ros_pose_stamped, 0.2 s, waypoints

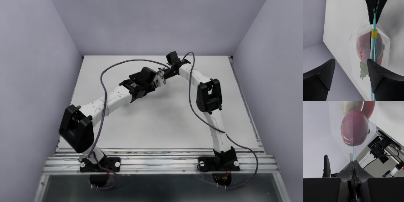R 424 55 141, -19 91 -37, -58 -40 -71, 2. L 389 120 187, 77 1 -64, -60 -34 -73, 60. Camera -117 43 856, 50 0 -86, -1 -100 0
right_pose: {position: {x: 0.4240, y: 0.0546, z: 0.1413}, orientation: {x: -0.801, y: 0.207, z: 0.247, w: 0.505}}
right_gripper: {position: 0.0020}
left_pose: {position: {x: 0.3895, y: 0.1198, z: 0.1871}, orientation: {x: -0.743, y: 0.516, z: -0.347, w: 0.248}}
left_gripper: {position: 0.0598}

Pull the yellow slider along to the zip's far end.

right_pose: {position: {x: 0.4270, y: 0.0523, z: 0.1459}, orientation: {x: -0.794, y: 0.204, z: 0.249, w: 0.516}}
right_gripper: {position: 0.0000}
left_pose: {position: {x: 0.3848, y: 0.1098, z: 0.2039}, orientation: {x: -0.740, y: 0.507, z: -0.372, w: 0.239}}
left_gripper: {position: 0.0602}
